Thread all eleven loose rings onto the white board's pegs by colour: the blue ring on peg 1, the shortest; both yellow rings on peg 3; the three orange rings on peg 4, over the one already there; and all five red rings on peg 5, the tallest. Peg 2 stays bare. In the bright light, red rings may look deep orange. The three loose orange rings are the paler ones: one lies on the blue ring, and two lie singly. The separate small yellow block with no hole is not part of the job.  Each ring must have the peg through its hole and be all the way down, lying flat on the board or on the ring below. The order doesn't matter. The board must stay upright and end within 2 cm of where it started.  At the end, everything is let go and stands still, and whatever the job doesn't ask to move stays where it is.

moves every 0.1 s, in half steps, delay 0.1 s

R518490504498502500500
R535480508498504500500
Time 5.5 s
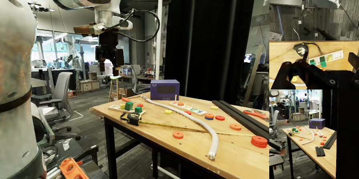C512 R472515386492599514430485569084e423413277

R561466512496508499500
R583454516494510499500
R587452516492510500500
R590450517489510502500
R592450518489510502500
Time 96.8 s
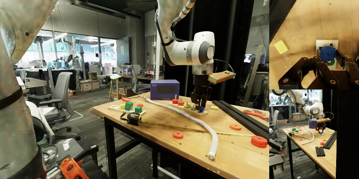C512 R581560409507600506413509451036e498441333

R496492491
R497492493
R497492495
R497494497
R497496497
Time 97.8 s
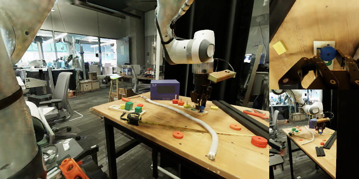C512 R580559408507600505413509451036e497440332

R501500504
R501500504
R501500504
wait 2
R503500507
R502500511
R504502511
R504502511
R504504511
R504506511
R504510511
R504514511
R505514512
R505516512
R507516514
R511516515
R510514517
R512514517
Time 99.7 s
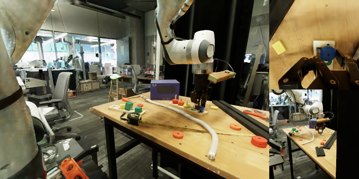C512 R580560408507600506413508451036e497440332

R514512518
R516512520
R516514518
R514514518
R511516515
R509516513
R509516513
R511514513
R511514513
R511512513
R511512513
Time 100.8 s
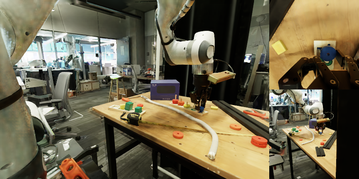C512 R580560409507600506413509451036e498441333

R508510510
R506510508
R501510502
R500510500
R499510498
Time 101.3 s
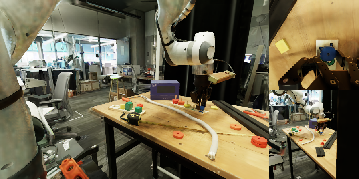C512 R582560410507600507413510451036e498442333

R499510498
R497510497
R497510497
R497510495
R497510495
R497510495
R497510497
R499502498
R500496500
R500492500
R499488498
R497486497
R497486495
R497486495
R497486495
R496490491
R495492486
R495492486
R495492486
R495492486
R495492486
R495492486
R493492488
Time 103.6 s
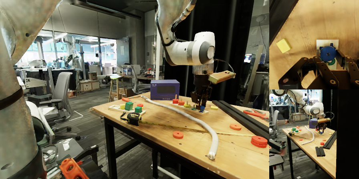C512 R582560410507600507413510451036e499442334

R494492490
R493492494
R495492495
R495492497
R496494499
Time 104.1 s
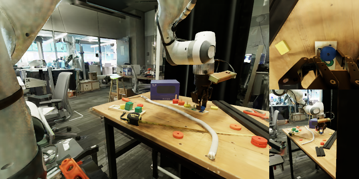C512 R582560409507600505413509451036e498442333

R496496501
R498498501
hold
hold
hold
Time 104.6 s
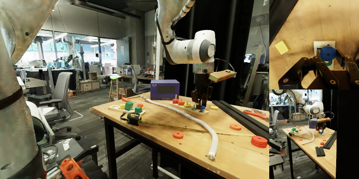C512 R581559409507600505413509451036e498441333

R501500504
R501500504
R501500504
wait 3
R503502503
R507504506
R507506506
R507508506
R507510506
R507514506
R506516508
R508516508
R510516509
R512514511
